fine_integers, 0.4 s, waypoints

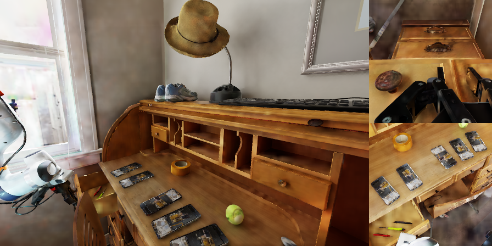R 445 288 51, 35 -8 -93, 22 97 0, 33. Camera 232 -642 638, 78 60 -19, 61 -79 0
44455,28818,5061,3129,27594,-518,3268

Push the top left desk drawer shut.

55570,26606,4454,2849,26233,-801,3264
